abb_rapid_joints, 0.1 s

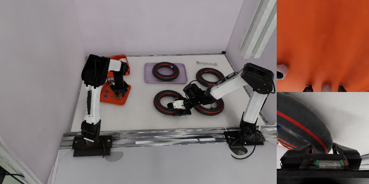R joints 58 96 39 9 -10 -43, 178 -53 29, 19 64 -74, -92 -15 -36, 43. L joints -22 113 75 -52 1 -52, 325 264 16, -1 0 -100, 48 -88 -1, 29. Camera -560 187 939, 71 -3 -71, -4 -100 0
T_ROB_R: MoveAbsJ [58.4,95.7,38.7,8.9,-9.7,-43.4], vmax, fine, tool0;
T_ROB_R: g_MoveTo 43.4;
T_ROB_L: MoveAbsJ [-22.4,113.0,74.7,-51.9,0.6,-51.6], vmax, fine, tool0;
T_ROB_L: g_MoveTo 28.6;

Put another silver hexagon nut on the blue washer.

T_ROB_R: MoveAbsJ [58.4,95.8,38.8,7.9,-10.2,-43.9], vmax, fine, tool0;
T_ROB_R: g_MoveTo 34.5;
T_ROB_L: g_MoveTo 3.1;
